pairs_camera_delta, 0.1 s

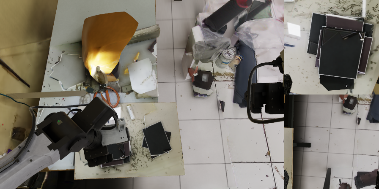R 309 3 537, -4 -6 100, 100 -4 4, 94. L -118 147 673, 19 30 94, 25 91 -34, 94. Camera 799, 0 -40 -92

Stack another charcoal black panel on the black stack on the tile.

R: position x=+0 y=+0 z=+0 | L: position x=+1 y=+6 z=+7 rotation rx=-2.1 ry=-1.3 rz=-0.1 grip=+1
